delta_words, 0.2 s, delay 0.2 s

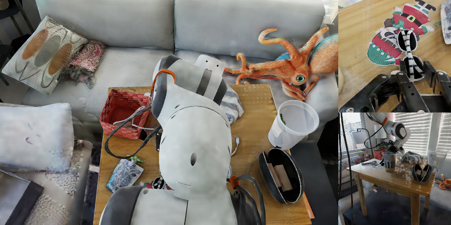R 1 786 313, -36 70 -62, -86 0 50, 31. Camera 800, 1 84 54, 100 -1 0

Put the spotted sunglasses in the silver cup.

R right 4 up 61 near 3 tipaway 9 tipright 5 close 31
